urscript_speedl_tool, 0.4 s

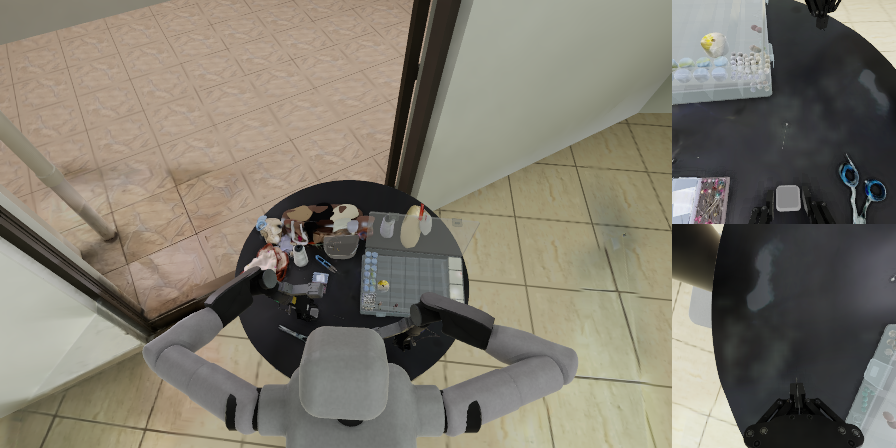R 187 1272 347, -19 98 -4, -24 0 97, 0. L -89 1306 463, 56 83 -7, -13 0 -99, 37. Camera 1327, -1 85 53, 100 1 0

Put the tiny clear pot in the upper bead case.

speedl(in_tool([0.000, 0.000, 0.000, 0.00, 0.00, 0.00]), a=5) # right
rq_move(255) # right
speedl(in_tool([0.003, 0.001, 0.001, 0.00, 0.01, 0.00]), a=5) # left
rq_move(195) # left
